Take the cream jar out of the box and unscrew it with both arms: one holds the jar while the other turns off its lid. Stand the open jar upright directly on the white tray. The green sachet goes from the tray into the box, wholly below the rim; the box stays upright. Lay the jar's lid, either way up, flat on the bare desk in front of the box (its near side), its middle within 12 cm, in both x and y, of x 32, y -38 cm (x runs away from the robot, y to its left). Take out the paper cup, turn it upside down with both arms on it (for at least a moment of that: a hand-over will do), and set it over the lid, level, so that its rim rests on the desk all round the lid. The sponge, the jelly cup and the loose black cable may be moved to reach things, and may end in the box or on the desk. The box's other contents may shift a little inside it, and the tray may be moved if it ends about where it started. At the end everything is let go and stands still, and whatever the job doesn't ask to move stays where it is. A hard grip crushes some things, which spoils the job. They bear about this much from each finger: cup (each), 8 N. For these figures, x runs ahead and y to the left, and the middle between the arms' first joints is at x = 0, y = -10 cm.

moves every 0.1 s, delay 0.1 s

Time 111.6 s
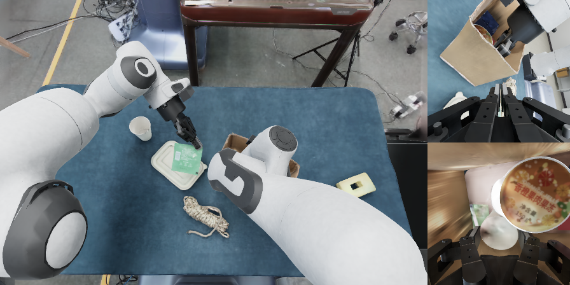C568 R524701302477597498581519445051e545558221 L494673319555556438494428431002e433585255

R499466493
R501462493
R503456492
R505452492
R507444493498501498490
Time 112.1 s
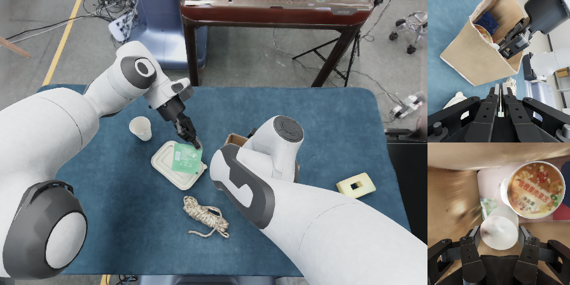C568 R523687302476597498582519445051e548554211 L494673319555556438494428431002e433585255

R509437494498501498490
R509434496498501498490
R510434497
R509444498498502498490
R509454498498502498490
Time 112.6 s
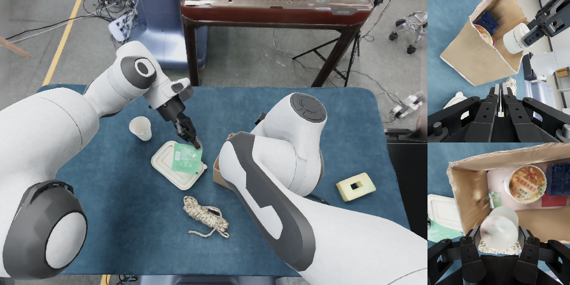C568 R525664302476597498582519446051e552551198 L494673319555556438494428431002e433585255

R507473498498502497490
R505488498498501497490
R504498498497501497490
R504502498497501497490
R504503498497501497490
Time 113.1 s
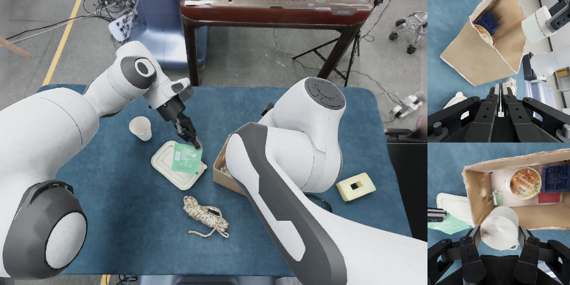C568 R526657302475597499581520445051e554550192 L494673319555556438494428431002e433585255

R504502499497501497490
R503502499498501498490
hold
R499501502
R498501502
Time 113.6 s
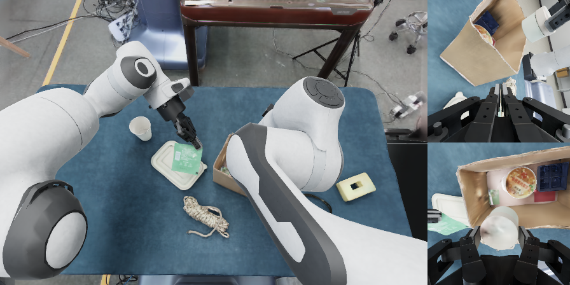C568 R528657301478597497581517444051e554550192 L494673319555556438494428431002e433585255

R498501502
R498502502
R498502502
R498502501
R499502501
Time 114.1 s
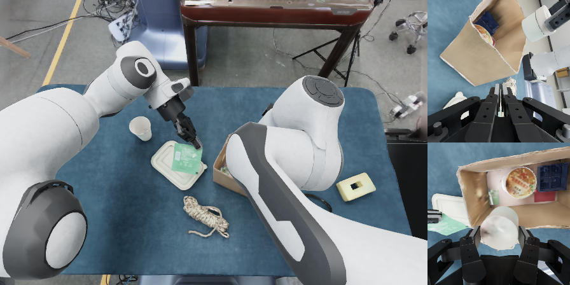C568 R527657301478597497581517444051e554550193 L494673319555556438494428431002e433585255

hold
hold
hold
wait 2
R505499493500505500490 L505485498503502502498
R511499486500511500490 L511471496507503504498
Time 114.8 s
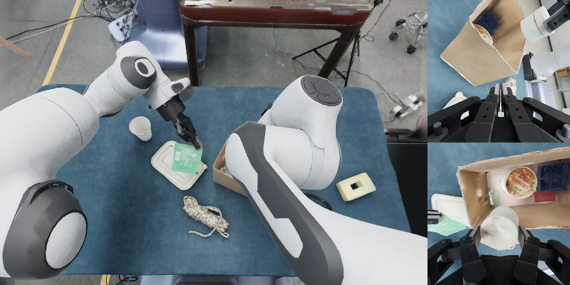C568 R527657301478597497581517443051e554550192 L494672319555556438494428430002e433583254

R520499475501519500490 L517453493512505507498
R528498463501525499490 L520441489516507510498
R535495453503529499490 L524437485518508514498
R538493446503532499490 L526439482519508515498
R539493444504533500490 L531452480519508515498
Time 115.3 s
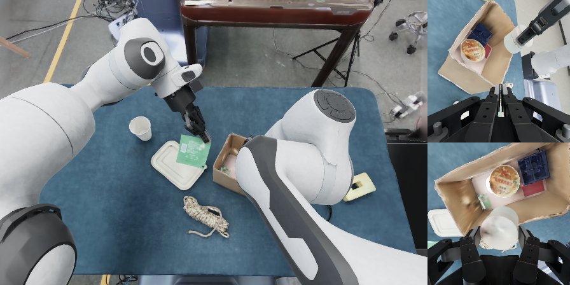C568 R534659295479598499564513424051e555550186 L502654317548567444493439421002e436574246

R538496443505533499490 L534464480518507514498
R536501447505532499490 L540481478517507513498
R534505449505530498490 L545492478517506513498
R530507455504527498490 L550503477517506512498
R528507460504524498490 L554508476516506512498
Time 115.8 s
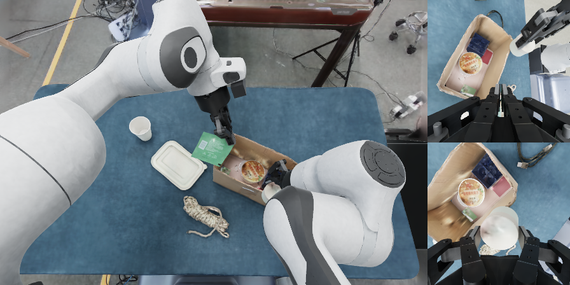C568 R547659277481598509526514404051e557553162 L521641308533585459492459409002e444564232

R523506468504519497490 L552510477515506511498
R520505474504516497490 L548510479514505511498
R514504481504511497490 L538508485513504509498
R510503487504507497490 L530506490511503508498
R507502491503504497490 L515503497508502506498
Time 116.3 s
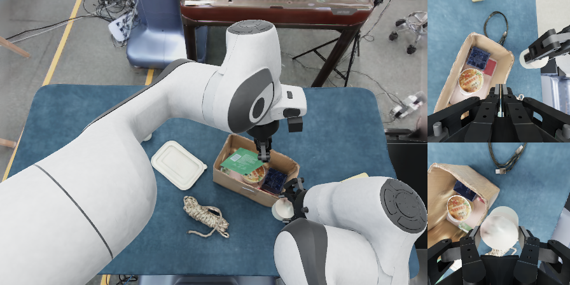C568 R551660270483598512509514401051e554557152 L539644299523593470488472405002e450562226

R506501493503502497490 L504501502505501504498
R506501494503502497490 L497500506503500503498
R507501494503502497490 L495500507503499503498
R506501493503501498490 L495500507502499503498
R504500494 L495500506502499503498
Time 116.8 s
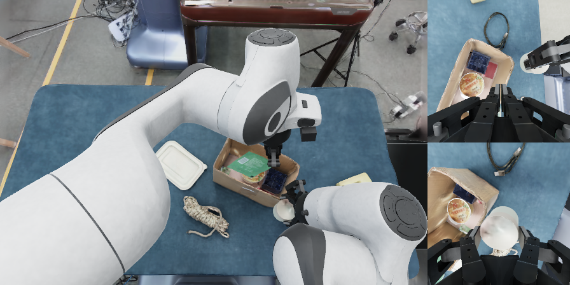C568 R553661269485598514507515401051e553558149 L542645297520594474488476404002e451562225

R502499496 L497500505
L499499504
L500499503
L502498502
R500501502 L502498501
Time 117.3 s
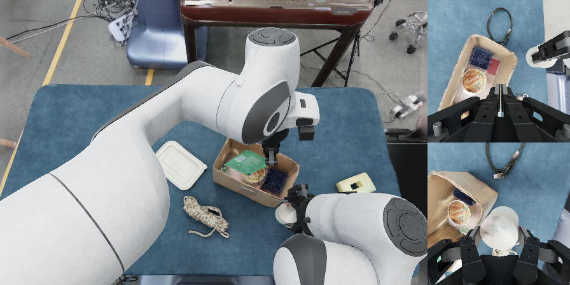C568 R553660268486598516507517402051e552560145 L541645298518595475489477403002e451562225

R500502502 L502499500
R500502502
R500502502
R500501502
R499501502
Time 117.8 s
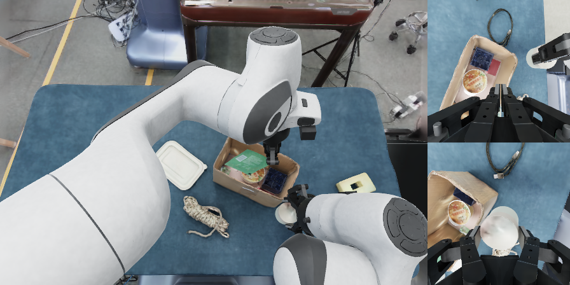C568 R553660268486598516507517402051e552560146 L542644298519595475489477403002e451562225

R499501502
R500501502
R499501502
R500501502
R500501502
R499500502
R499499502
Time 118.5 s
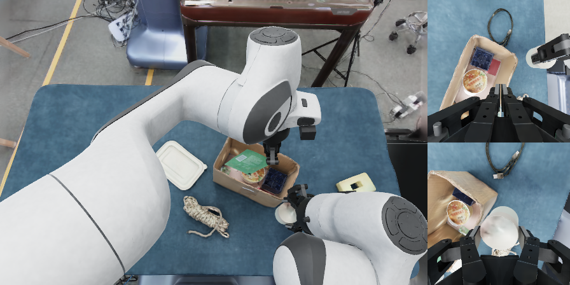C568 R553661268486598516507517402051e552559146 L541644298518595475489477403002e451562225

hold
hold
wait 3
L495508502499504496498
L490517503497508493498
L486526504496510491498
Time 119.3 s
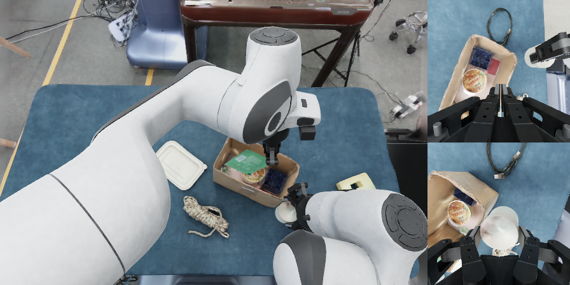C568 R553660268486598515507517402051e552559147 L541645299518595475487477404002e451563226

L485532503495510490498
L490539501496507491498
L496543499498504493498
L502545498500502494498
L504546496500501495498
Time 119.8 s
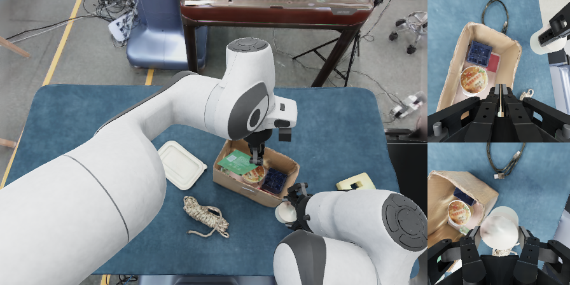C568 R553660268485598515507517402051e552559147 L536656301520593469478473406002e451565230

L504546496500501495498
L504547496500501495498
L504548496501501495498
L504548497501501495498
L504543497501501495498
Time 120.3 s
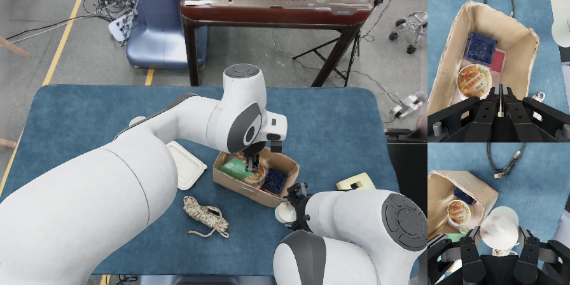C568 R553660268485598515508517402051e552559147 L536675300521592468478473406002e453569235

L504538497501501496498
L503530498501501496498
L503525498501500496498
L502516499502500496498
L502509499502500496498
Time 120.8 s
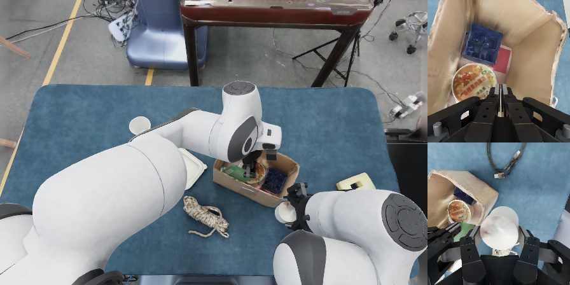C568 R553660268485598515508517402051e552559147 L537686300521592467477472407002e454573239

L501504498502501496514
L501502498502501496511
L501501498502501496511
L501501498501501497500
L500501497
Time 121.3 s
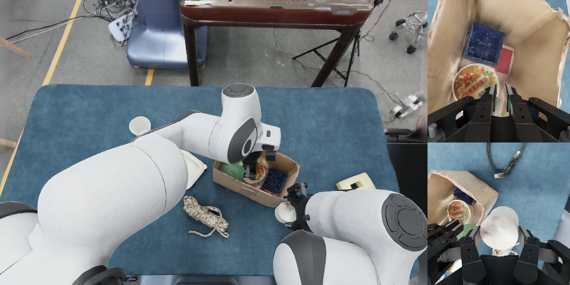C568 R553660268485598515508517402051e552559147 L537687300523592468476474407013e455573239

L499500497
L499499498
L498498499
L498497499
L498497499
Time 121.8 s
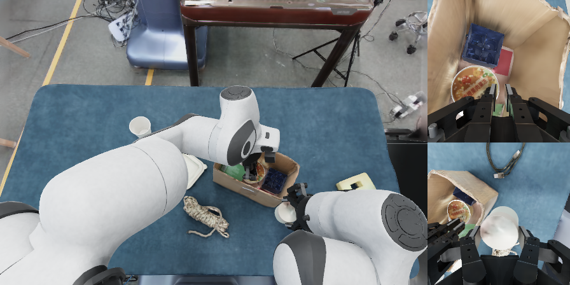C568 R553661268485598515507517402051e552559147 L537688300524592468476474407013e455573239

L498497499
L498498499
L499484499
L499469499
L499469499
L498461498
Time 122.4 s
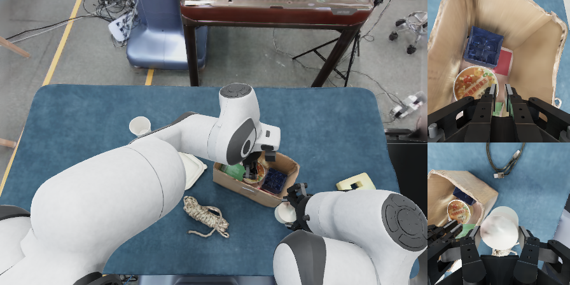C568 R553661268485598515507517402051e552559147 L537683300525592469475475406013e454571237

Re494500500 L498457498
Re494500500 L498463499
L495464499498497500540
R502500499 L492465500497496498540
R503501499 L482473498496494496540
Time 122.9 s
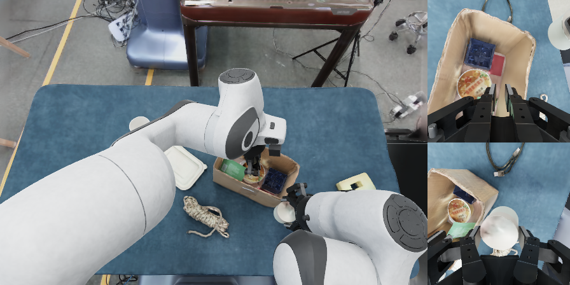C568 R552660268484598516507517402051e552559147 L537669299526592470474477406027e450565231

R504501500 L472480496495493494540
R504501500 L460490492495492491540
R502501500 L452497488494491489527
L453500488495492490514
L452501488496491489500
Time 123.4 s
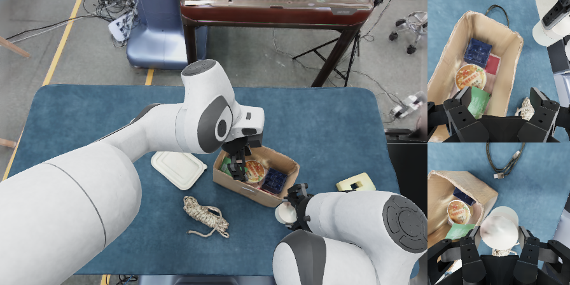C568 R553660268485598516507517402051e551559147 L525663298540585467481473406080e444560225

L454501488497490489500
L457500489498490489500
L455500489498490488500
L454499489497490488500
L456499489497491488500
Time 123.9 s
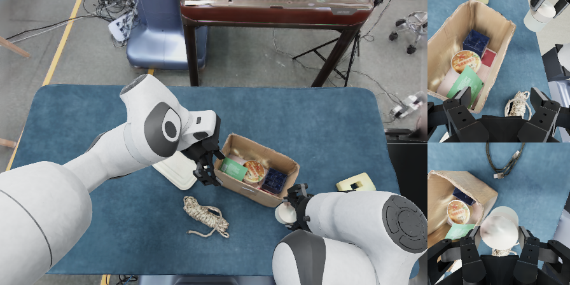C568 R553661268485598516507517402051e550559147 L508664296558576471490471405080e437556217

L455498487496491487500
L456497486496492486500
L460497486496492487500
R485504503 L463499485498492486500
R471507505 L467502483500492485500
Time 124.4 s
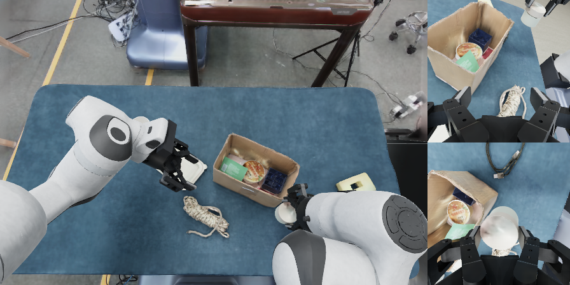C568 R553661268485598516507517402051e550559147 L492665294572566477497469405080e432553212

R466509506 L475502484500493487500
R459512508 L482505483502494488500
R456515510 L489506484504495489500
R452518512 L493508484506495488500
R462516511e499486531 L497505487505497491500
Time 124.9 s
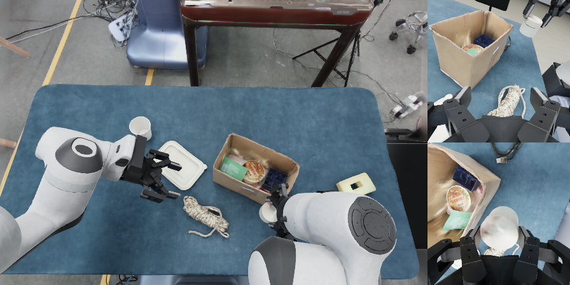C568 R539662269485597517508518402051e551559148 L482669289584553488503474404080e429552210

R461518512499502500490e497485535 L498507487506496491500
R459518513 L500508487507496491500
R453517515 L500510486509495490500
R459515513 L500508488507496492500
R456515514 L499509488507496492500
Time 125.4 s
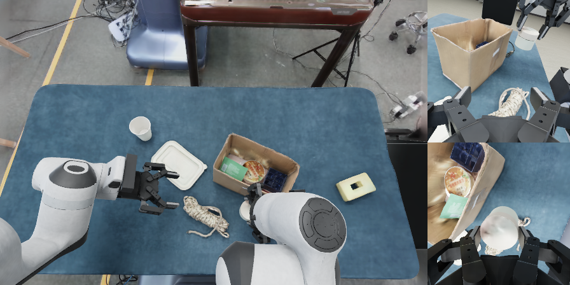C568 R526667271486597518508519402051e550556155 L481674283590544499508482402080e428552209

R453516515499501501490 L500510489508495491500
R448517516 L501512489509495490500
R455515514 L501510490507497491500
R455516513 L501510491506497491500
R459515513 L502510495506497491500
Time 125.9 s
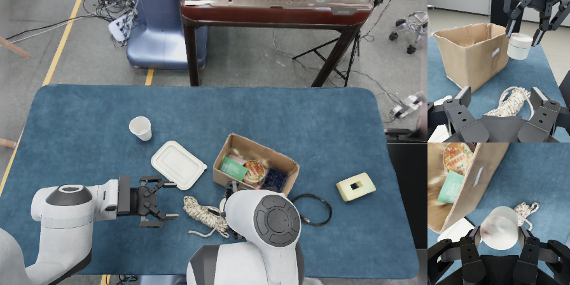C568 R513670273487597519508520402051e548553163 L479678278592537510514492401080e428553210

R460514513 L502511497506497490500
R462514512 L503512497505498491500
R468512510 L503511499503499492500
R472511509 L503510501502499492500
R475510509 L503507503502500493500
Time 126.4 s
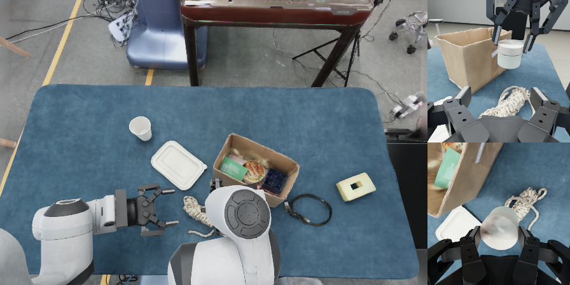C568 R504673275486597518508519402051e546551171 L479681275594531517518498402080e427553213

R477509509500501501490 L503506503502500493500
R479509508 L503506503502500493500
R480509508 L503506503501500493500
R481509508 L503506503501499493500
R481509508 L503506503501499493500
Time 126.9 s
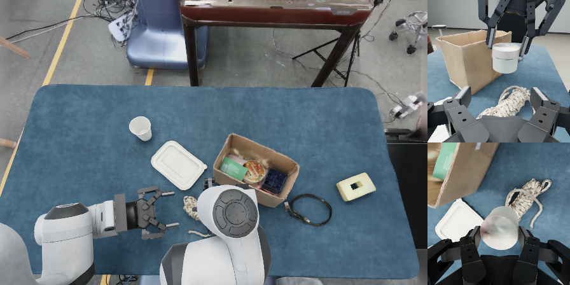C568 R500674276486597519507520402051e545551174 L479682274594527519520501402080e426554216

R484508508 L503505504501500494500
R487508508 L503504504500501495500
R490507508 L504503505500501495500
R491507508 L504502506500501495500
R491507508 L504502506500501495500
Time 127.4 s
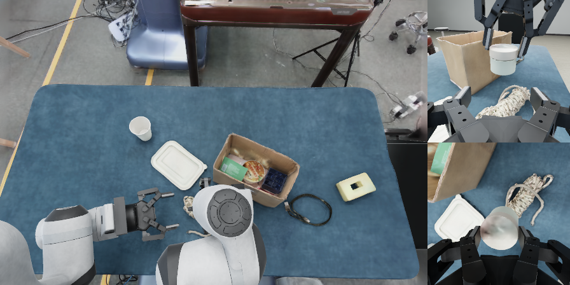C568 R498674276485597519507520402051e544551176 L479683273594526520521501402080e425555218

R491507508 L504502506500501495500
R492507507 L503503506499501496500
R494507504 L502505506
R496505502 L502505505
R499502500 L502504502
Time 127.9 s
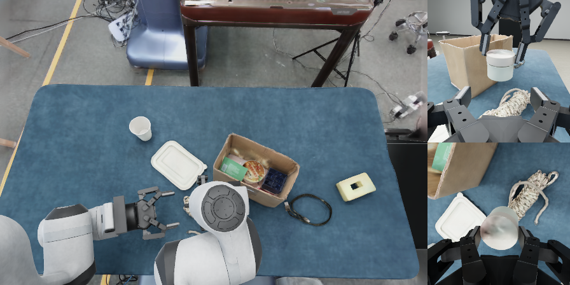C568 R495676278485597518507519402051e544550180 L479683275595522521521500402080e424556220

L502501500
R503497499 L501499498
R503497499 L500497497
R503497499 L499497497
R503497499 L499497497
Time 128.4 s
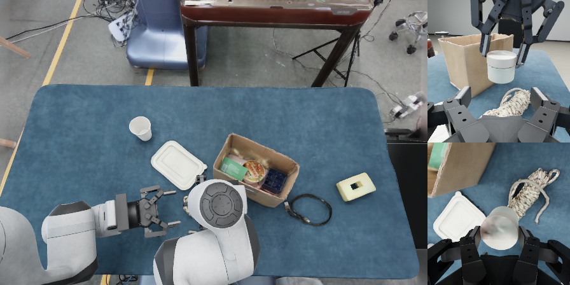C568 R495677279485597518507519402051e544550182 L480684275596522520520500402080e424557223

R503497499 L499497497
R503497499 L499497497
R502497498 L499497497
R502497498 L500497498
R502497498 L500497498
R502498497 L500497499
R502500497 L500497499
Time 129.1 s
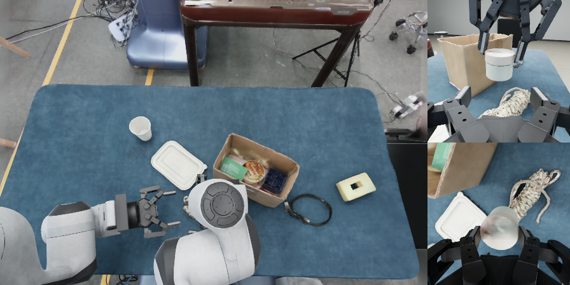C568 R495676279485597519507520402051e544550181 L480684275596522519520500402080e424557223

R502501496 L500498498
R501501497 L500499498
L500500497
hold
hold
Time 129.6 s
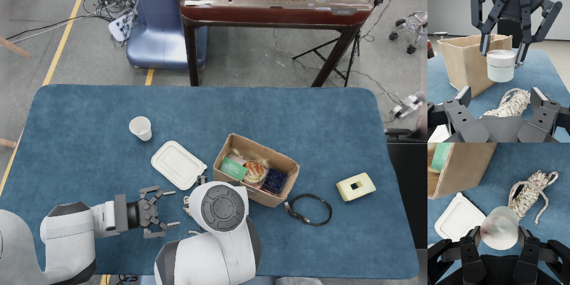C568 R496676278486597519507520402051e544550180 L480683275596522519520501402080e424557222

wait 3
L511503504500500500500
L522505506501500499500
L531506508
L535508510501499498500
L528510509
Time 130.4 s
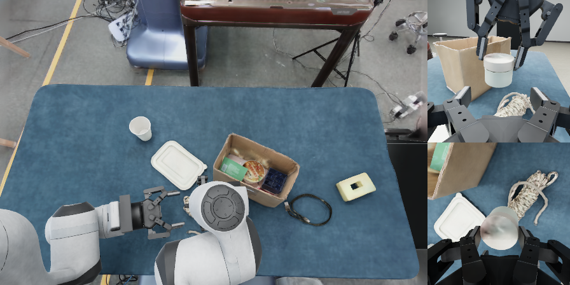C568 R496676278486597518507520402051e544550180 L486682274596520519519500402080e426557222

L524510511
L520511513
L515512513
L516512513
L516512512
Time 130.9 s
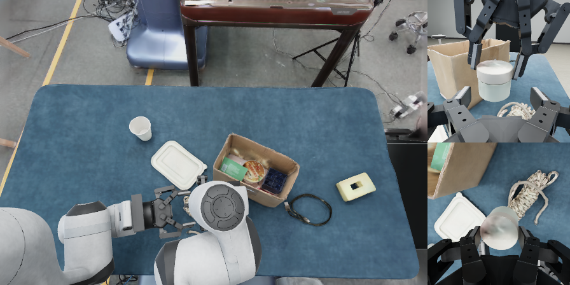C568 R496676278486597518507520402051e544550180 L491682275596520519519500402080e428557222

L516511512
L515511512
L514508512
L513505512
L511505511
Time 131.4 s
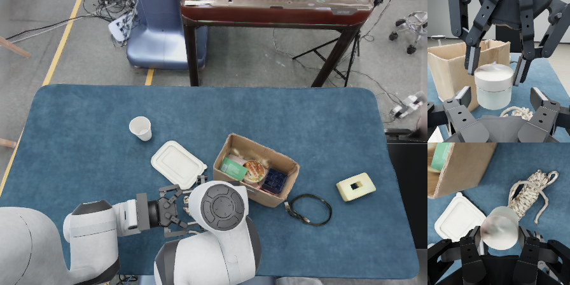C568 R496676278486597518507520402051e544550180 L495681275596520519519501402080e429557222

L509506511
L507507510
L506507510
L506507510
L506507510
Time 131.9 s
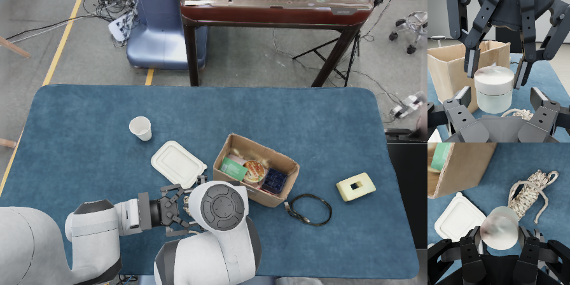C568 R496676278486597518507520402051e544550180 L495681276596520519519501402080e430557222

L506507508
L505507505
L503507503
L501506502
L500503501
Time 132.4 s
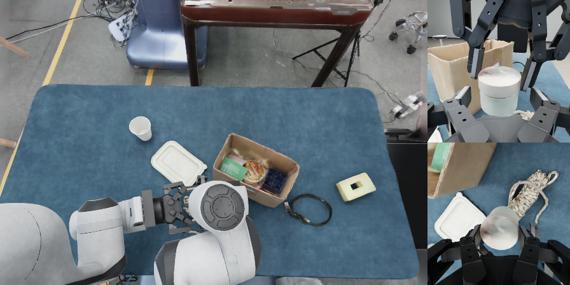C568 R496676278486597518507520402051e544550180 L497682278596520520520500402080e430558223

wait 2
L499498500
L498497499
L498498499
L498498499
L498498499
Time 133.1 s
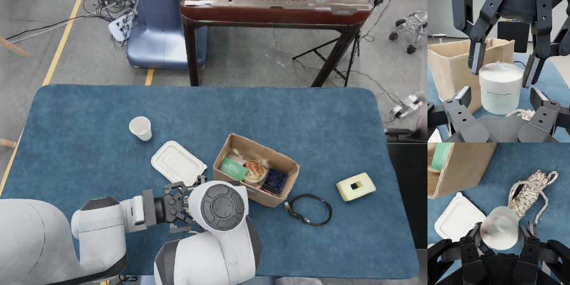C568 R496676278486597518507520402051e544550180 L497683278596520520520500402080e430558225

L498498499
L498498499
L498498499
L499498499
L499498499
L499498499
L499498498
L500497498501500500460
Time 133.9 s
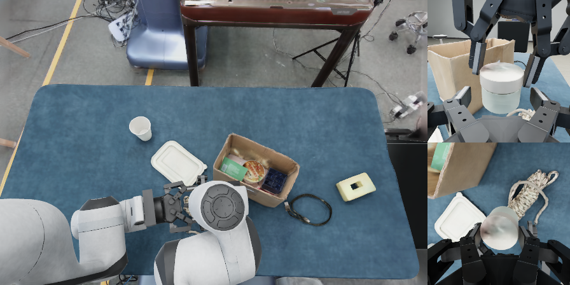C568 R496676278486597518507520402051e544550180 L497683278596520520520501402080e430558225

L500496498501500500460
L500496498500500500460
L500496498500500499460
L500496498500500499460
L500496498500500500460
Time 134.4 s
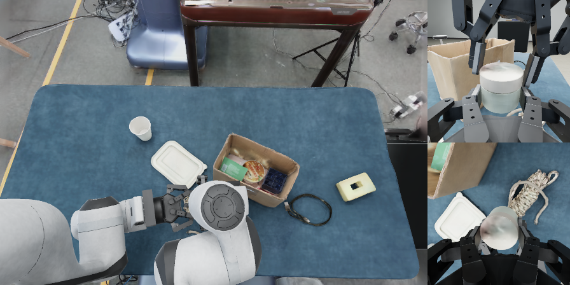C568 R496676278485597518507520402051e544550180 L497683278596520520520501402048e430558225

L500496498500500500460
L500496498
R500501500500500500515 L500496498
R500501500500500500515 L500496498
R500501500500500500515 L500496498
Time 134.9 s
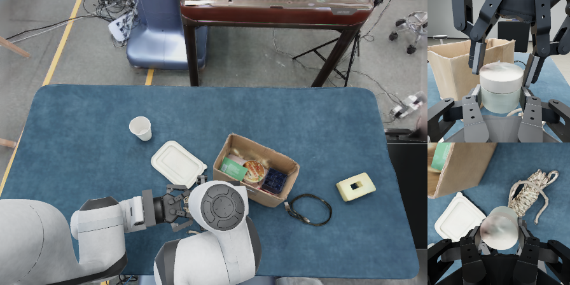C568 R496676278485597518507520402056e544550180 L497683278596520520520501402048e430558224

R501501500500500500510 L501497499
hold
L501501501
L502503502
L502503502
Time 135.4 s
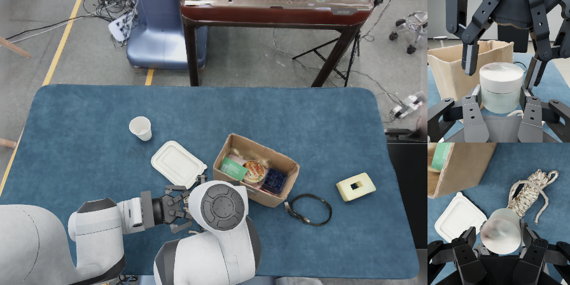C568 R496676278485597518507520402066e544550180 L497681278596520520520502402048e430557222

L502503502
L502503502
L502503502
R501501500497500497500 L502503502
R501500501494500494500 L501503502
R501500501491499490500 L501503502
